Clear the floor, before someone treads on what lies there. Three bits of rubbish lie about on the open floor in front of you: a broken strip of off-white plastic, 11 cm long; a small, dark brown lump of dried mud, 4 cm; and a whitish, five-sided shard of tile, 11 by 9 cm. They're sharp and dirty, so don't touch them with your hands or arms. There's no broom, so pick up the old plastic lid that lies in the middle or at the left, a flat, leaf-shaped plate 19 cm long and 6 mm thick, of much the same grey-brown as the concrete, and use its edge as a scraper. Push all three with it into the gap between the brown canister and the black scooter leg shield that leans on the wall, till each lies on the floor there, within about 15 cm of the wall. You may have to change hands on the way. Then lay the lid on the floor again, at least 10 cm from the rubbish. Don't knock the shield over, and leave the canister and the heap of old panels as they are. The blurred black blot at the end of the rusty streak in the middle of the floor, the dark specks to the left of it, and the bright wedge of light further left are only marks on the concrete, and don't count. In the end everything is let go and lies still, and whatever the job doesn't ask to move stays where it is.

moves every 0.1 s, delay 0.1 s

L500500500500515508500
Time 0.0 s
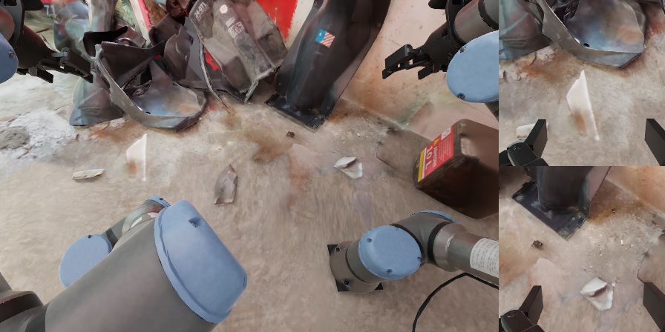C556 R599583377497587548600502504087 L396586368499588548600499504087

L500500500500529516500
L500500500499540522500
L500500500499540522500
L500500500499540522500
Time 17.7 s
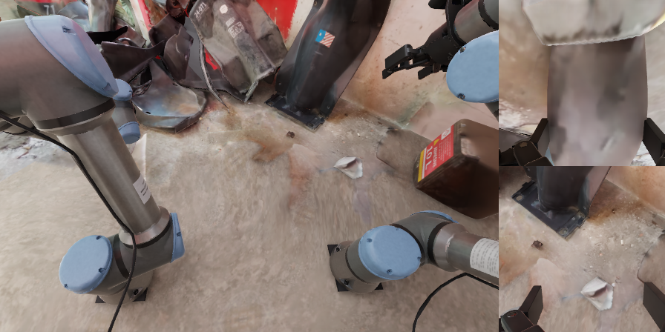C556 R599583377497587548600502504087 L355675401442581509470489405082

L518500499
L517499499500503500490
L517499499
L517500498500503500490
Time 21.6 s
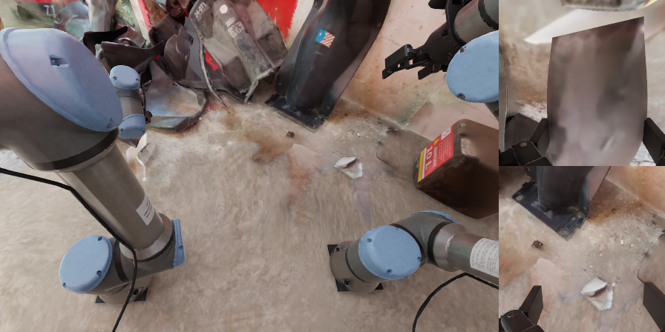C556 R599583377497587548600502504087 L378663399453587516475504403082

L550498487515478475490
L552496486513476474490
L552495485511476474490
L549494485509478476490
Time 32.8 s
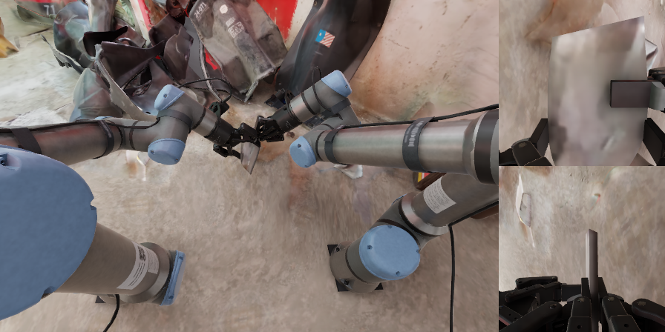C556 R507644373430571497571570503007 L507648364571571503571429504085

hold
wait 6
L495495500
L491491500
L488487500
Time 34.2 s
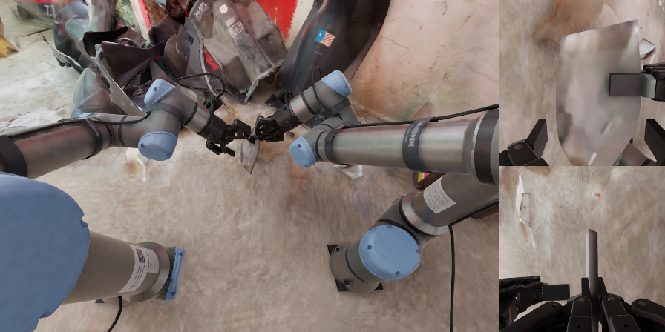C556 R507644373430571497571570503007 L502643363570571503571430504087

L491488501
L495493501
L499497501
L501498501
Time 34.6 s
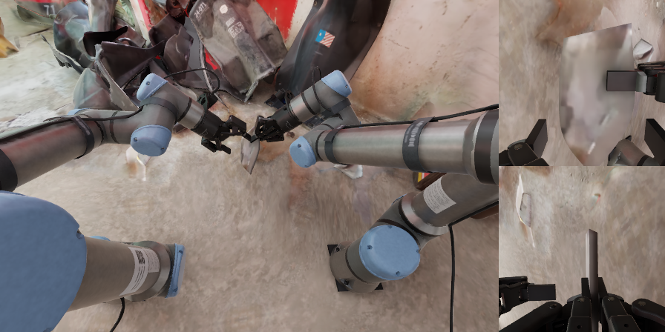C556 R507644373430571497571570503007 L499640363570571503571430504087

L501498501
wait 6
L495498504501500501500
L482491514504499505500
L461480529507497511500
L439466540510496517500
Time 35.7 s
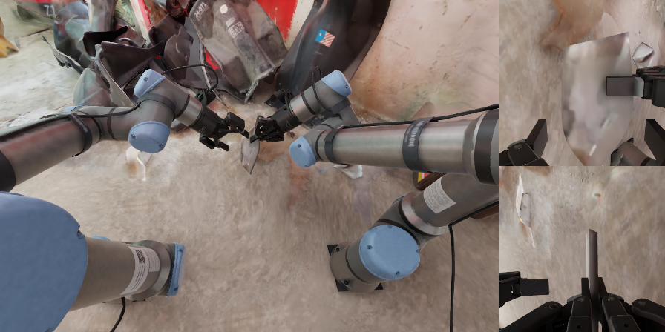C556 R507644373430571497571570503007 L496638367568573506573432502087

L419452543512495522500
L401439537512495527500
L388427525511494530500
L381417507508493533500
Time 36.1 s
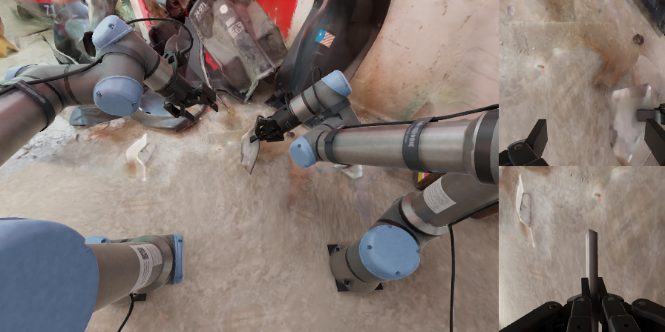C556 R507644373430571497571570503007 L466620381544588521590455499087

L381409487506493533500
L388406467503493533500
L400410452500493530500
L418417443498492527500
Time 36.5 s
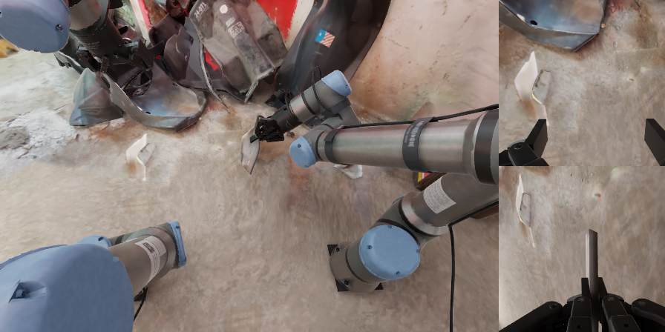C556 R507644373430571497571570503007 L424587376503596529600495506087

L436429442497493523500
L456446450497495517500
L474467466497497511500
L489486484499498505500
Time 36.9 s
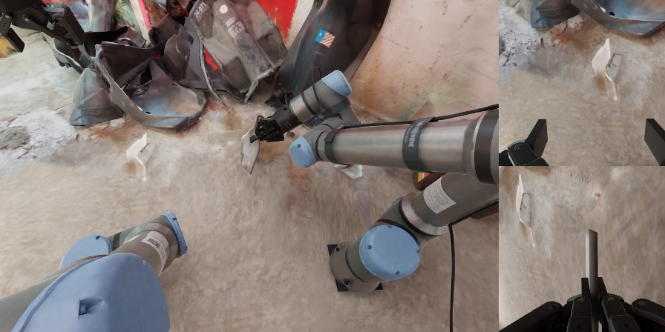C556 R507644373430571497571570503007 L401563357475594525597522513087

L497497495
L500500499
hold
hold
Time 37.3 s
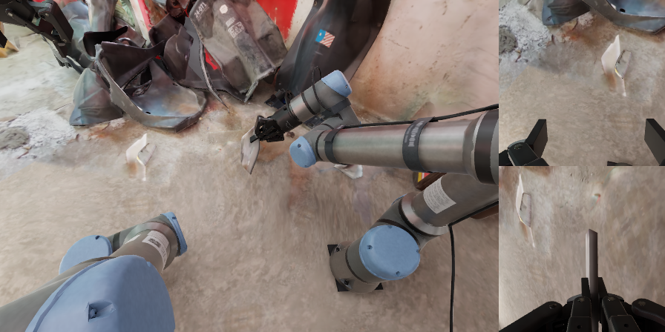C556 R507644373430571497571570503007 L400560354472593524596525514087

R500500500488512500494
R500500500476524499494
R500500500467532499494
R500501500467532498494
R500500500467532498494
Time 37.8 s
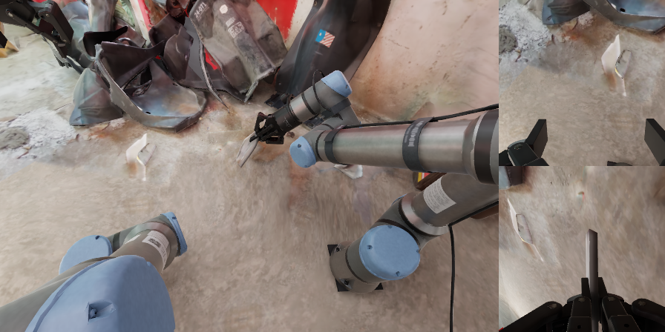C556 R507644373429571497567565464007 L400561354472593524596525514087

R500500500467533498494
R500500500468533499494
R500500500468533499494
R500501500468532498494
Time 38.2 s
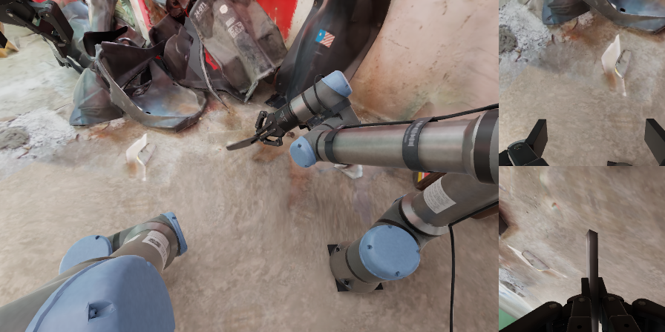C556 R507644373429571497542538418007 L400561354472593524596525514087

R500501500467532498494
R500500500479520499494
R500499500491509500494
hold
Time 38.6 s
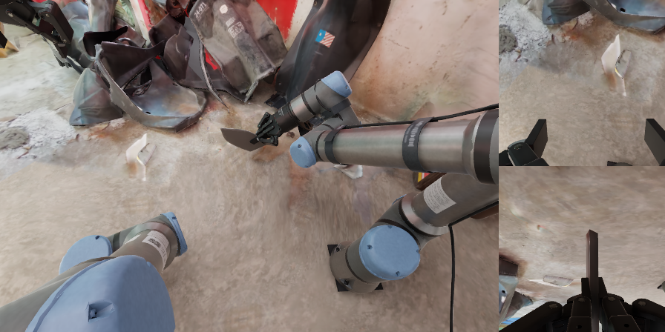C556 R507644373429571496512507401007 L400561354472593524596525514087

hold
hold
R507502505499503498494
R526508518495512495494
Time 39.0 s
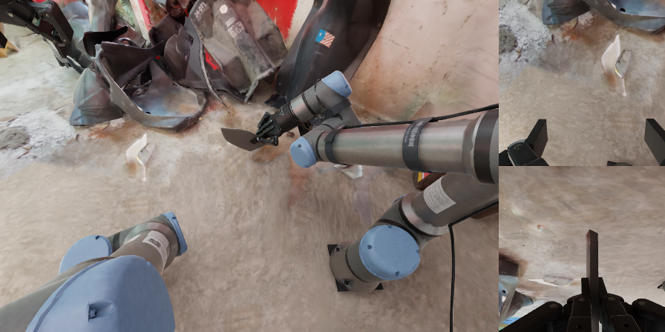C556 R507644373429571497511506401007 L400561354472593524596525514087

R557515535490525489494
R589521546485538485494
R618524546481548481494
R641526535479556480494
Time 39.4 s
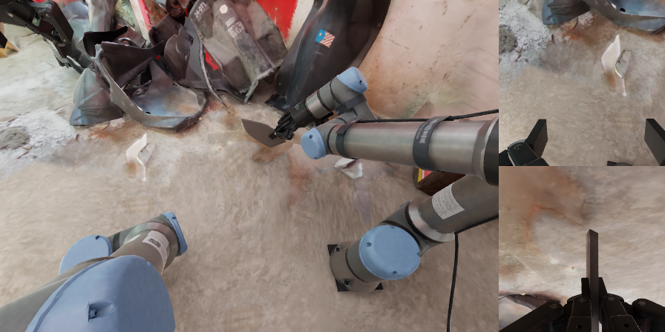C556 R530650385441581508477493403007 L400561354472593524596525514087

R656523518478560480494
R602514505486539487494
R601511490487538488494
R609510476486542486494
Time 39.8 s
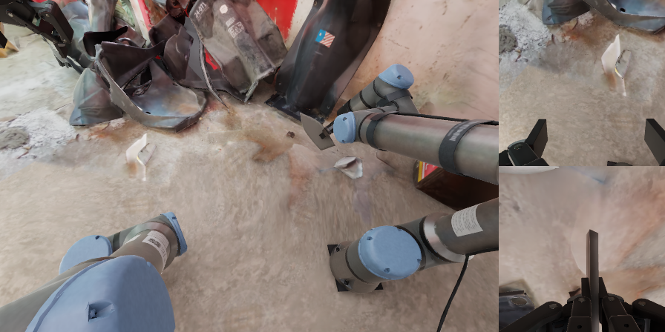C556 R577657392469594516423485438007 L400561354472593524596525514087

R641510460482554483494
R615505453484546486494
R585501456489535489494
R551499469493522493494
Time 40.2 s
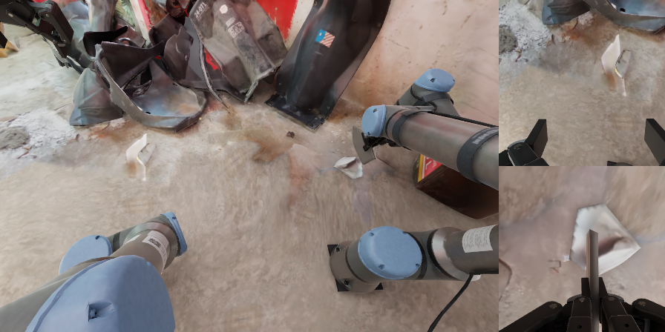C556 R619660378495600507400495493007 L400561354472593524596525514087

R522500485497509496494
R506500496
hold
hold
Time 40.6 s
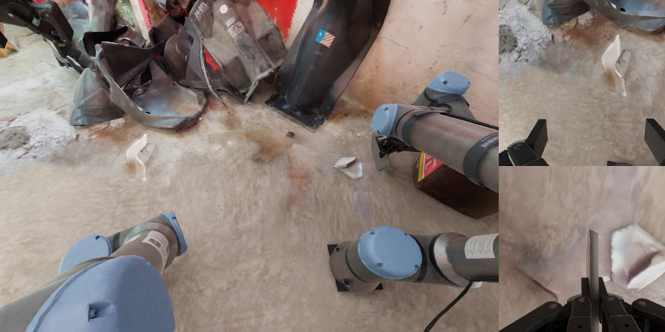C556 R629660372500600503400500507007 L400561354472593524596525514087

hold
R498506499
R496511498
R494516496
R495516496
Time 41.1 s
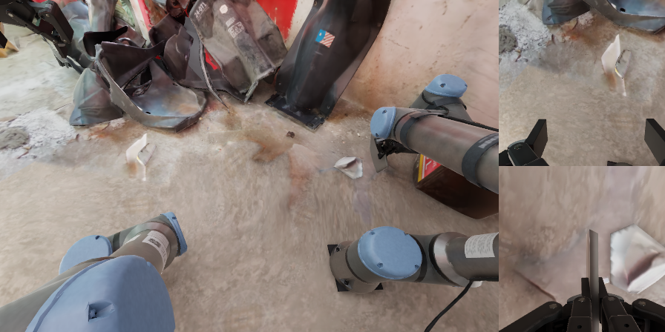C556 R628662372501600504400500507007 L400561354472593524596525514087

R496513497
R496512498
R495513497
R495516496
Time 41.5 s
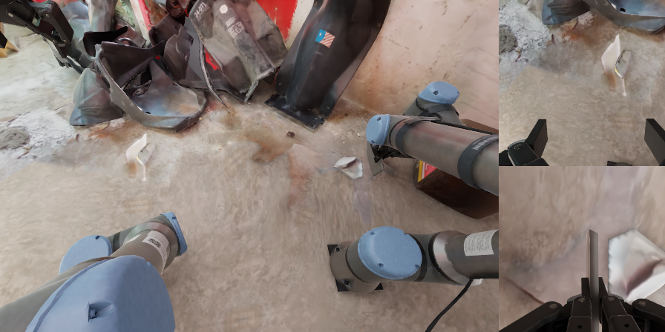C556 R626667371501600504400500507007 L400561354472593524596525514087

R495516496
R496512497
R492507500500499500494
R487502502500497500494
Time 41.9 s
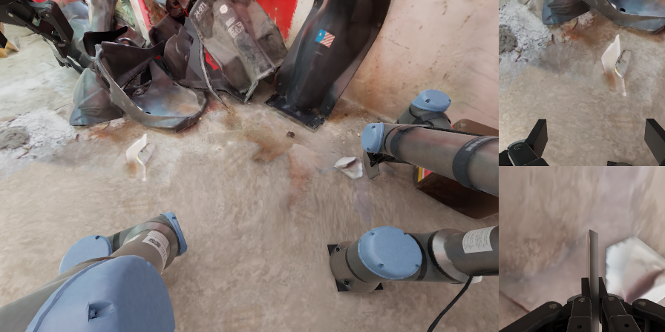C556 R625672370501600504400500507007 L400561354472593524596525514087

R483501503500496500494
R483501502500495500494
R485501502500495500494
R486500506500489500494
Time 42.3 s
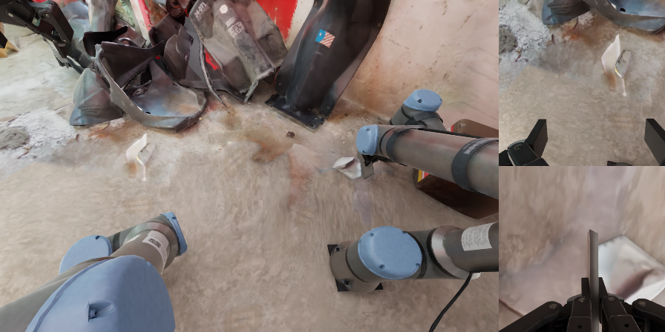C556 R619672371500600504400500502007 L400561354472593524596525514087

R488500509500482500494
R488500510500477500494
R488500510500477501494
R486500509500477501494
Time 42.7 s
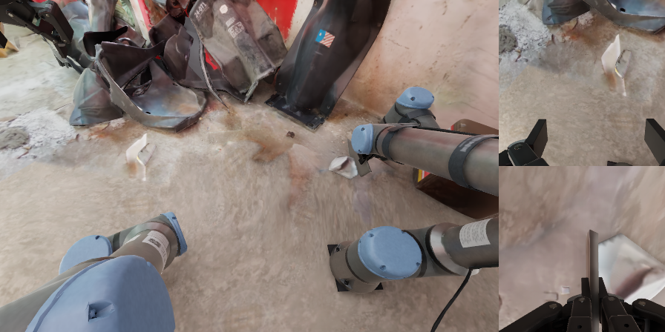C556 R615672374500600504402500480007 L400561354472593524596525514087

R486500509500477500494
R485500507500477500494
R486500507500477500494
R485501505499477500494
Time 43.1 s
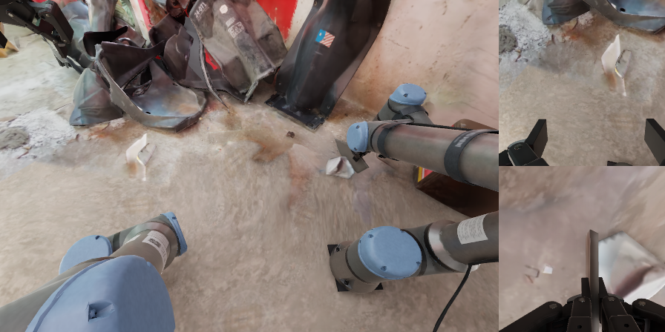C556 R610672377498600503412500452007 L400561354472593524596525514087

R485501504499477500494
R484500502500477500494
R484500502500477500494
R484500500500477500494
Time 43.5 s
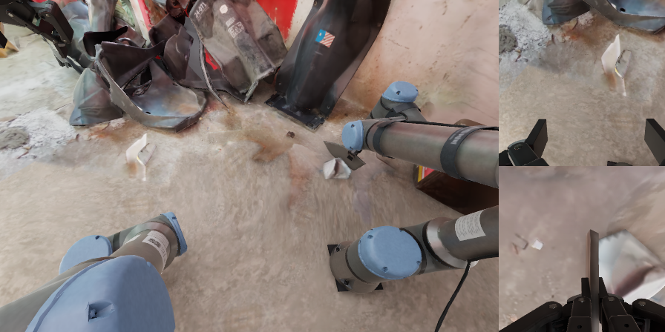C556 R605672378498600502430500429007 L400561354472593524596525514087

R484501499500477500494
R484500498500477500494
R484500497500477500494
R485500496500477500494
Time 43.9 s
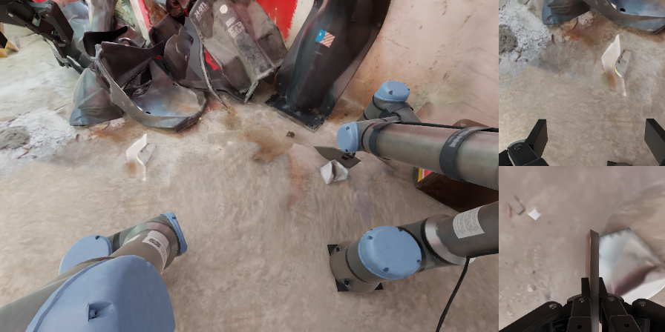C556 R599672378497600502453500412007 L400561354472593524596525514087

R485501494500477500494
R486501493499477500494
R486500492499477500494
R487500491499477500494
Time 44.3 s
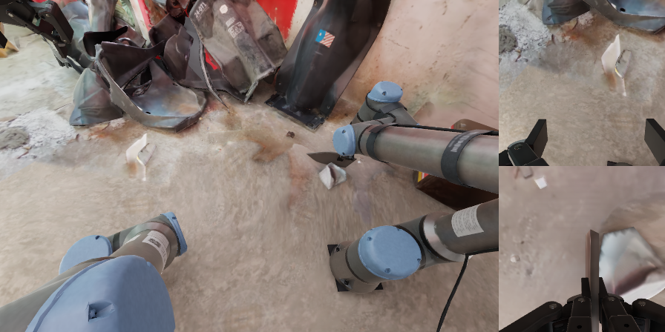C556 R594672376497600501481500402007 L400561354472593524596525514087

R487500491500477500494
R488501489500477500494
R489501489500477500494
R490500487500477500494
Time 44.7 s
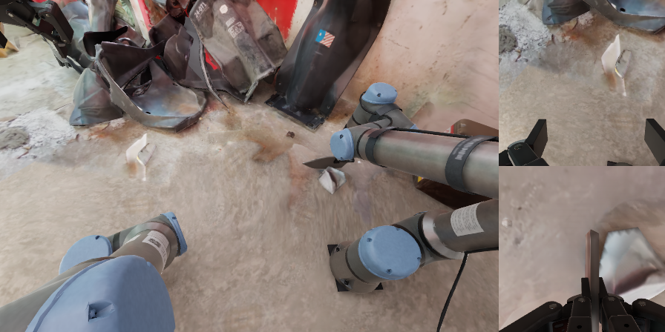C556 R589672373497600500510500400007 L400561354472593524596525514087

R490500487500477500494
R491500486500477500494
R492501486499477500494
R494501485499478500494
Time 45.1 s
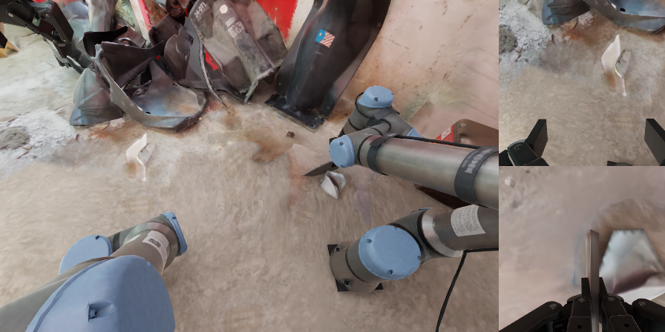C556 R586672368497600499538500408007 L400561354472593524596525514087

R494501485499478500494
R495500485500477500494
R496500485500477500494
R498500484500477500494
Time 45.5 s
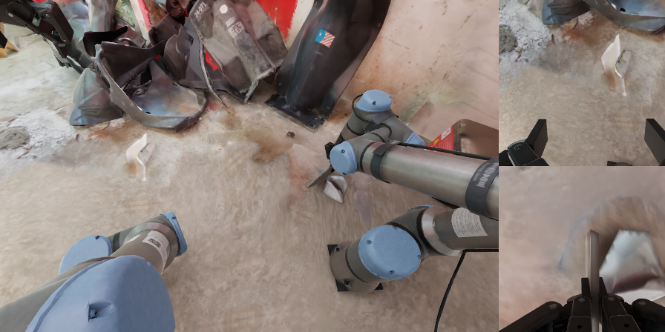C556 R584672363498600498563500422007 L400561354472593524596525514087

R499501484500478500494
R500501489500485500494
R501501491500487500494
R501501491499487500494
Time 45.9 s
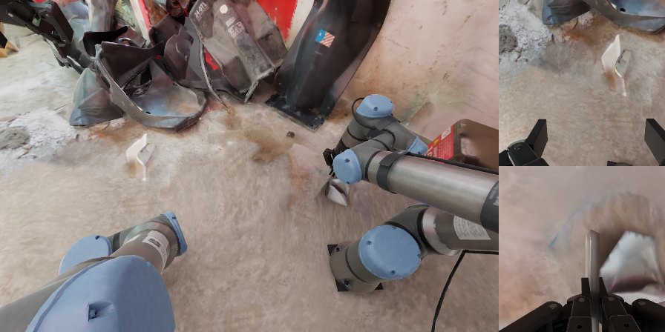C556 R583672359498600498580500440007 L400561354472593524596525514087

R501501489499485500494
R501500490500486500494
R502500491500487500494
R502500491500488500494
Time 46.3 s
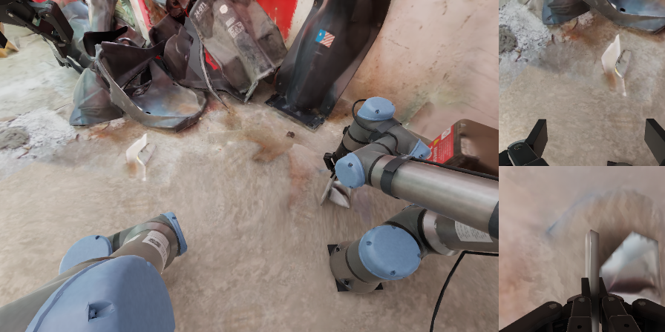C556 R584672355498600497589500454007 L400561354472593524596525514087

R502501492499490500494
R502501493500490500494
R502501494500491500494
R502501494500491500494
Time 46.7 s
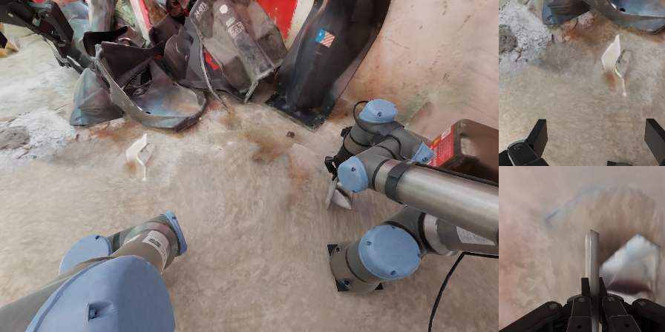C556 R585672353499600497594500467007 L400561354472593524596525514087

R502501494500493500494
R502501495500493499494
R502500495500494499494
R502500496499495500494
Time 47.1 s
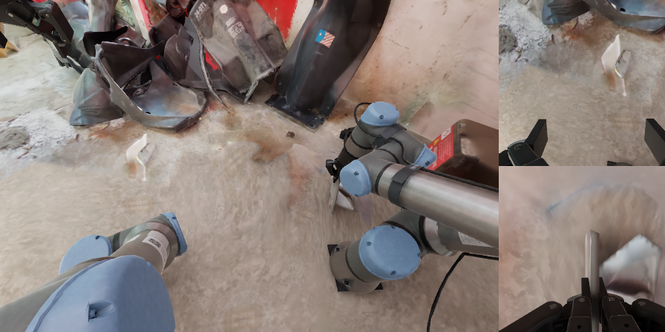C556 R585672351499600497597500476007 L400561354472593524596525514087

R502501496499496500494
R501501497499496500494
R501501497500496500494
R502500497500496500494
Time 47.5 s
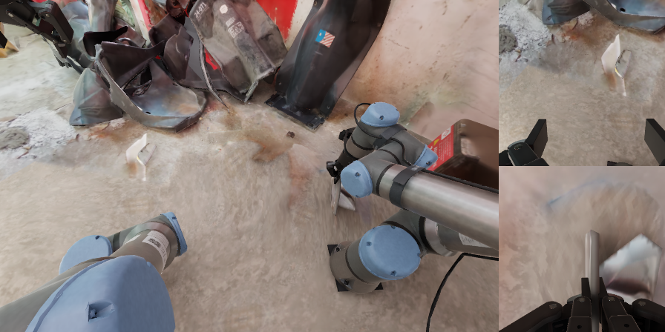C556 R586672350499600497598500481007 L400561354472593524596525514087

R502501497500496500494
R502500497500496500494
R502501497500496500494
R502500497500496500494
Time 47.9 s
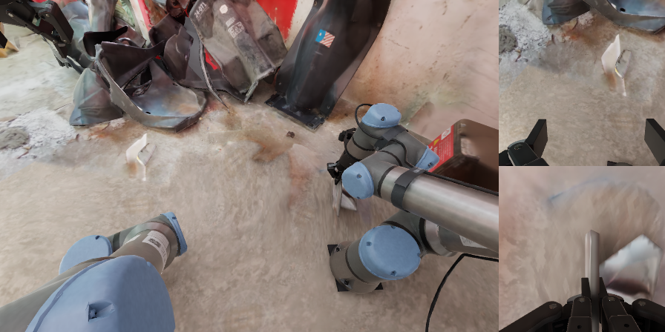C556 R586672350499600497599500486007 L400561354472593524596525514087

R502501497500495500494
R502501497500495500494
R502501497500496499494
R501500498
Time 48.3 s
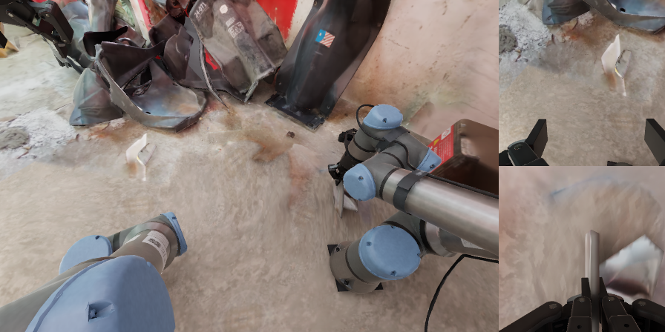C556 R587672349499600497600500492007 L400561354472593524596525514087

hold
hold
hold
R506501497499496500494
R512501495499492500494
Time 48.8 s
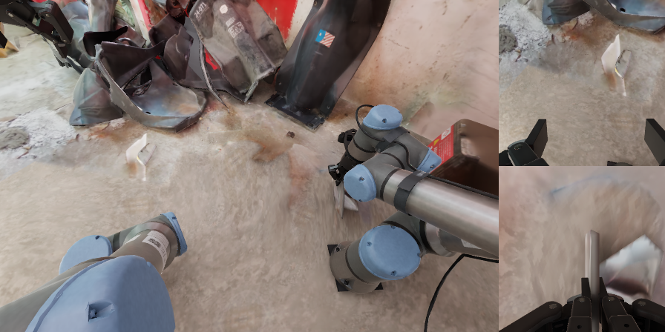C556 R587672348500600497600500494007 L400561354472593524596525514087

R516501494500489500494
R515500495500489500494
R516500495500487500494
R516500495500486500494
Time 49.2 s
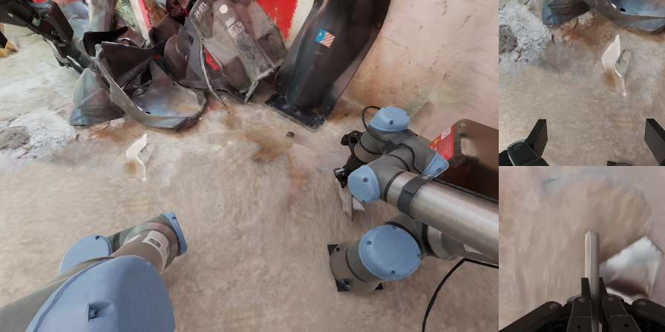C556 R592672346501600497600500507007 L400561354472593524596525514087

R515500495500486500494
R516500496500486500494
R517500497500485500494
R516500497500485500494
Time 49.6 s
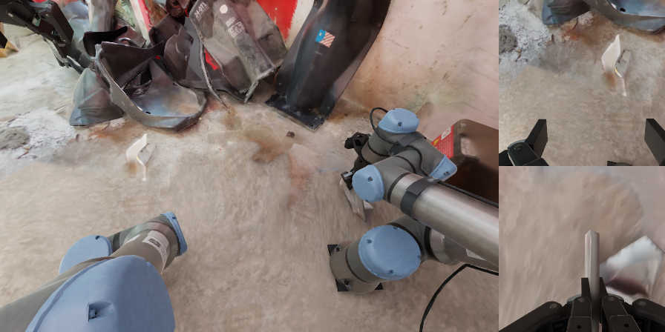C556 R598672345501600497597500525007 L400561354472593524596525514087

R516501498500486500494
R516501499500486500494
R516501500500486500494
R516500501500485500494
